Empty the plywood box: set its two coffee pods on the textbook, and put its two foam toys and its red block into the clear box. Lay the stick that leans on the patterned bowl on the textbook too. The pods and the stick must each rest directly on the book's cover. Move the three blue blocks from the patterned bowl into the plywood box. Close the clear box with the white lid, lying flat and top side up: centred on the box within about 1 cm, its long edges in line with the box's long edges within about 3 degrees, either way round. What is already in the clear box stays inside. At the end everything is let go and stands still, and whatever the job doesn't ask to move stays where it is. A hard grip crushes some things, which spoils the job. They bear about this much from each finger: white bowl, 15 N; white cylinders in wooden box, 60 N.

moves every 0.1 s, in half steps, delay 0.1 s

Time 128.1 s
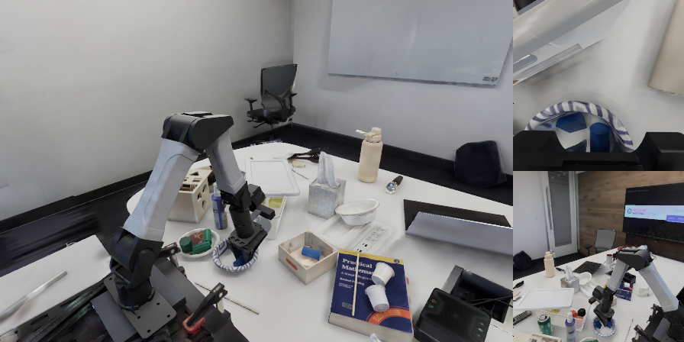C526 R485663416514598515575499434040

R503498505
R503498505
R503498505
R503498505
R505498504
R503498505
R503498505
R505498504
R505498504
R505498504
R505498504
R503500505
R502500503
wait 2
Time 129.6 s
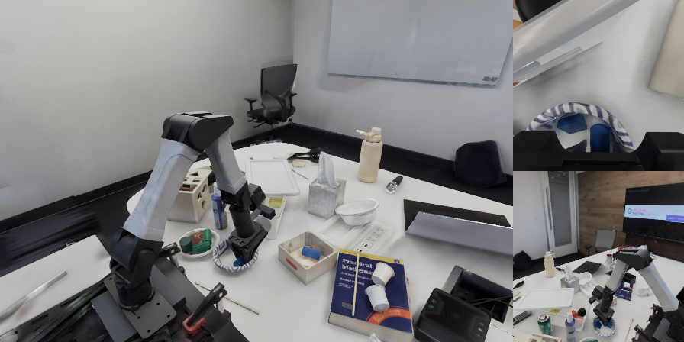C526 R485663417514598515575499434040

hold
R500500500500500500493
R500500500500500500493
R500500500500500500487
R500500500500500500487
R502500499500500500487
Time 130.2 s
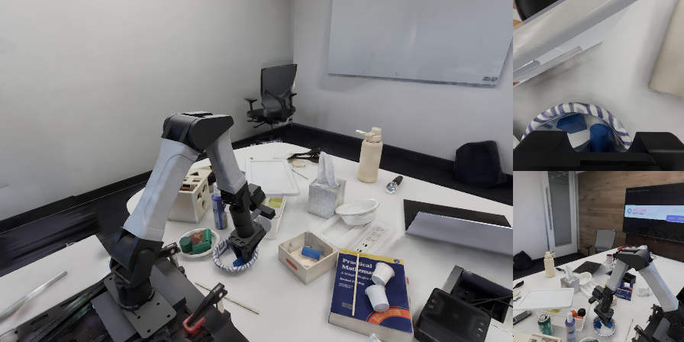C526 R485663417514598515575500434027

R502500499500500500487
R502500499499500498487
R502500499499500498493
R502500499499500498493
